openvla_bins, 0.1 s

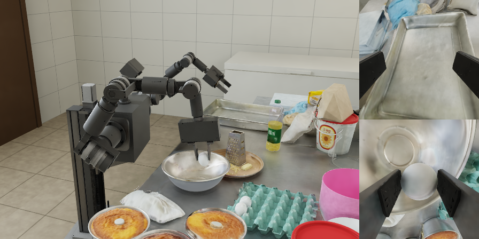R 96 150 1511, 14 94 32, 96 -6 -26, 43. L 294 -195 2320, 77 64 6, -32 46 -82, 86. Base. Head 0 44. Camera 806, 0 -94 -34

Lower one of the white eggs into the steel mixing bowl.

126 128 129 128 127 128 119 128 128 128 128 128 128 255 128 128 128 128 128
